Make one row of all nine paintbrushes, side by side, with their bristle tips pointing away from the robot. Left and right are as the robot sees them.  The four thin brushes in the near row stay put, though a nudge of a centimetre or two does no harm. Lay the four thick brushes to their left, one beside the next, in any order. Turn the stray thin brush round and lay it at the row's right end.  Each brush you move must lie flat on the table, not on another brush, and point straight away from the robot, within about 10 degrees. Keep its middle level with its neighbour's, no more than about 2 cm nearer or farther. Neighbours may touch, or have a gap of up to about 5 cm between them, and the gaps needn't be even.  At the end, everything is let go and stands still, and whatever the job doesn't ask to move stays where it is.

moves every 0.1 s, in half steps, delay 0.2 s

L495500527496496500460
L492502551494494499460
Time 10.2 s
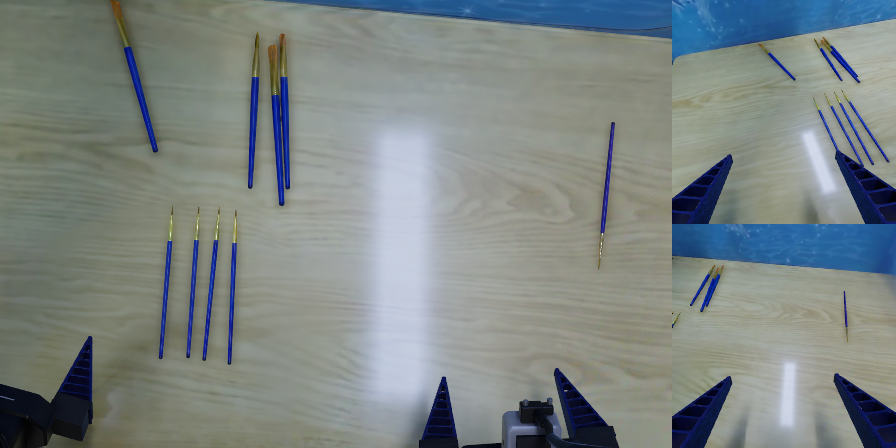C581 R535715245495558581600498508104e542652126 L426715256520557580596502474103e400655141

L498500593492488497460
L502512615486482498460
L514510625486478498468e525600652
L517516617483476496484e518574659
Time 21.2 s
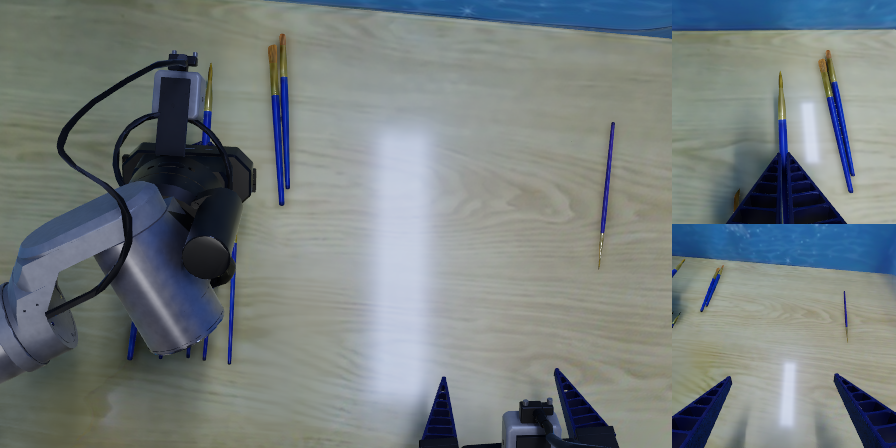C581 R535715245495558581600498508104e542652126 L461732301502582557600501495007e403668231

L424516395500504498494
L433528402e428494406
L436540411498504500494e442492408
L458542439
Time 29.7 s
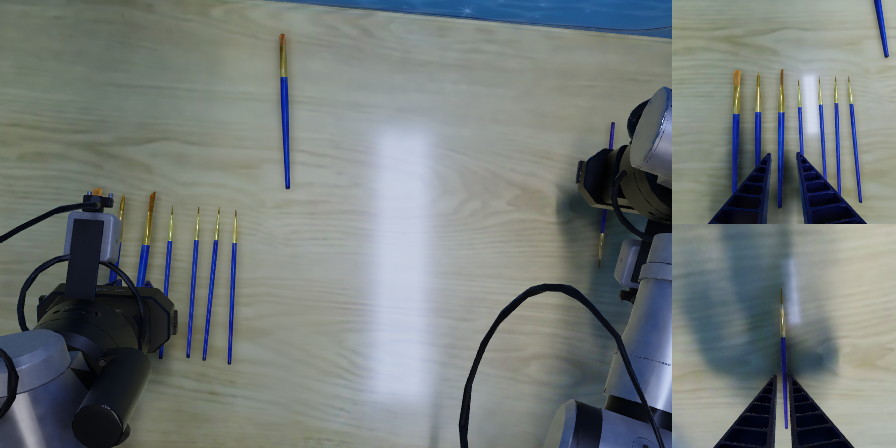C581 R570744292500600500401500514009e549662227 L448731270502588547600500496027e384665221

R498502498e512498497 L584498594510492501500
R492468497e511504491 L586502590510494501500
R491436493 L584504592510494501500
R490450503 L572508578508494501500
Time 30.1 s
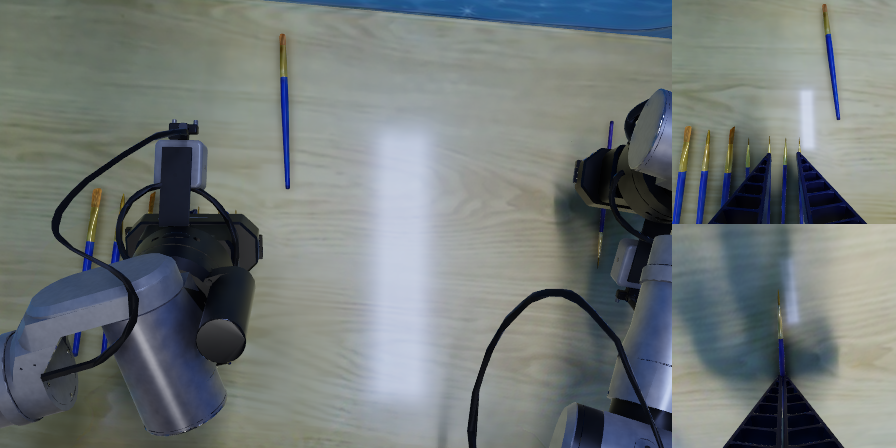C581 R569743292499600500401500515004e550662226 L466731288500585553600500501027e406670231

R495486505 L559510569506494501500
R496502499 L536514548
R496502499 L522510532
R496500500 L506506515
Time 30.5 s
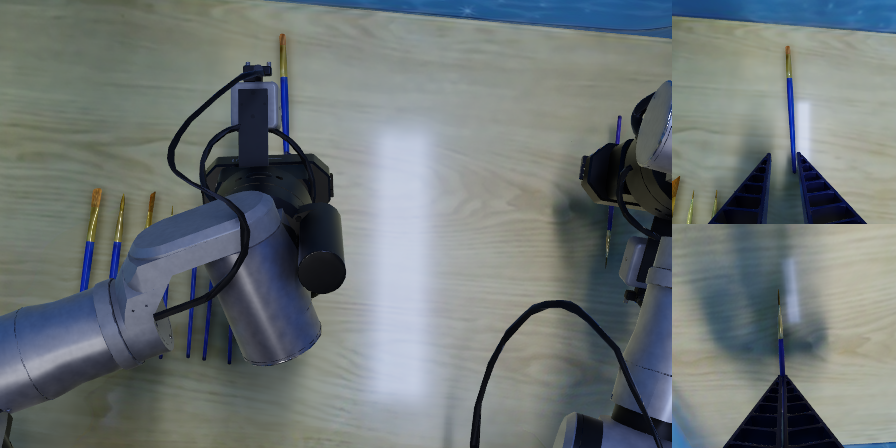C581 R569736292500600500401500515004e551664225 L481733302498583556600499504027e423667237

R496500500e510498499 L505500505e503490510
Re510496499
L499498504
hold
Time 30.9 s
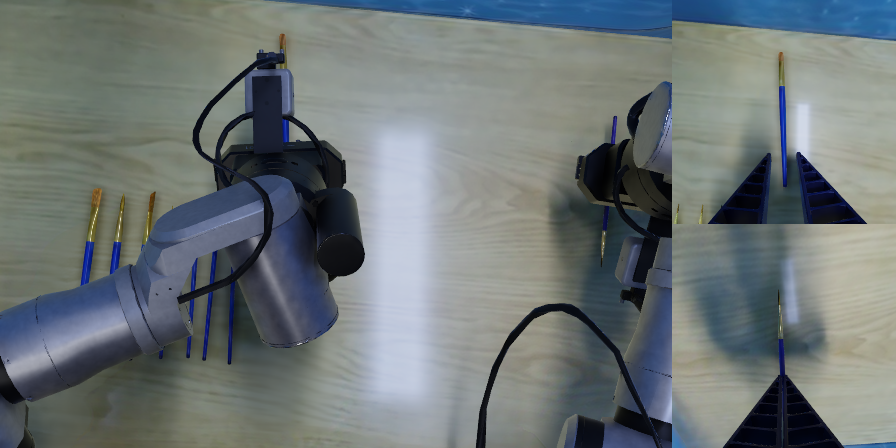C581 R568736292500600500401500514004e551663225 L483734305497582557600499505027e427665239

hold
hold
hold
hold
hold
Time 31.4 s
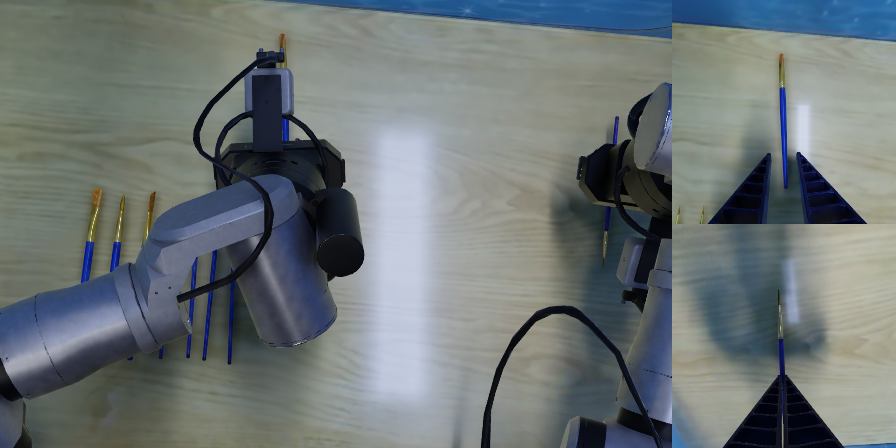C581 R568736292500600500401500514004e551663225 L483734305497582557600500505027e427665239

hold
L501518508
L500538518
L496542519
L496536517
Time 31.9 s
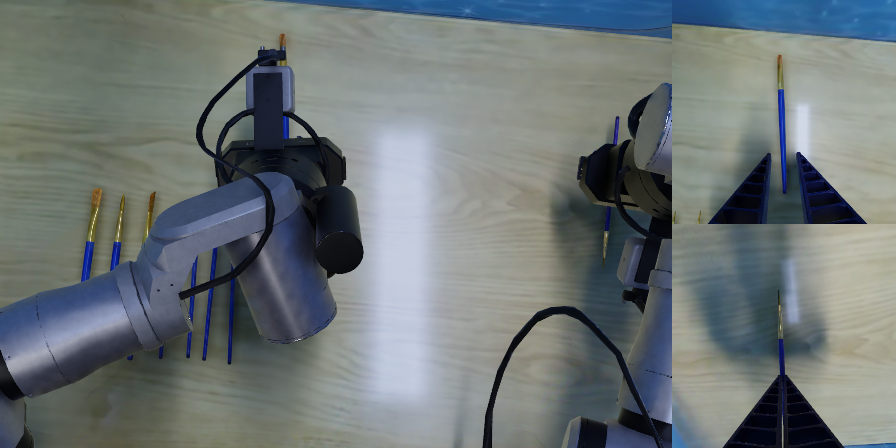C581 R568736292500600500401500514004e552663224 L483736307498582557600499505027e428665239

L497524510500500502488
L497516506500500502488e507488511
L500508504502500500478e502486516
L499502504502500502484
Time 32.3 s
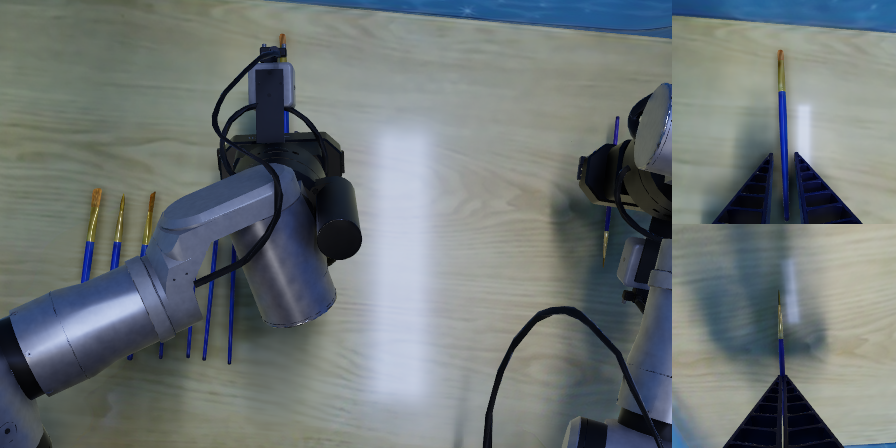C581 R568736292500600500401500514004e552663224 L483743309498582557600500505020e431664239

L494468497500500502495
L489434491498500500495
L498450496500500498495
L506482499
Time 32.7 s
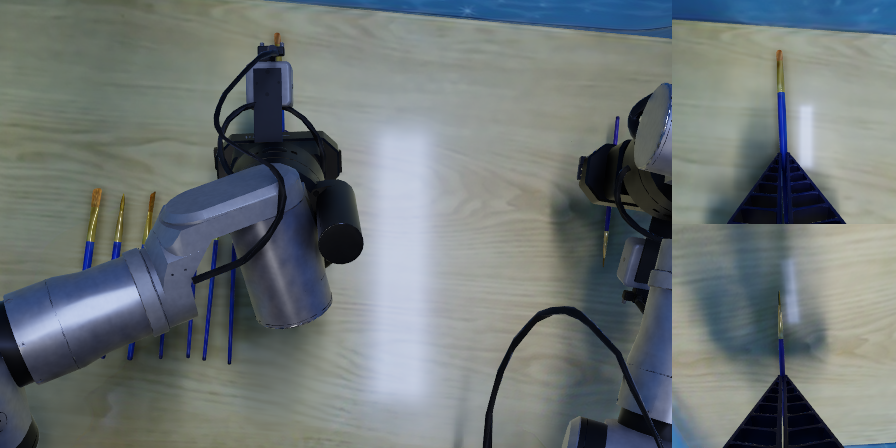C581 R568736292500600500401500514004e552663224 L481739309496582557600501505006e429662241

hold
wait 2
R475492493500482500497 L482492482
R450484488500464500497 L460484469500502502495
R423486481500444498497 L427488447500506504495
